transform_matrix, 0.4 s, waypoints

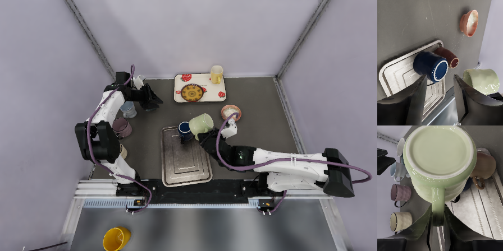R 205 -18 195, 88 28 -38, -10 -67 -74, 14. L 390 199 192, 39 -69 -61, 4 -64 76, 39. Camera -108 18 852, 48 3 -88, 0 -100 -4
right matrix: 0.458 -0.103 0.883 0.205 -0.689 -0.669 0.279 -0.018 0.563 -0.736 -0.377 0.195; gripper: 0.014
left matrix: 0.920 0.039 0.391 0.390 0.322 -0.645 -0.693 0.199 0.225 0.763 -0.606 0.192; gripper: 0.039

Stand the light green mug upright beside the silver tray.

right matrix: 0.472 -0.043 0.880 0.224 -0.838 -0.332 0.433 -0.016 0.274 -0.942 -0.193 0.239; gripper: 0.000
left matrix: 0.921 -0.034 0.387 0.349 0.369 -0.241 -0.898 0.130 0.124 0.970 -0.209 0.225; gripper: 0.040
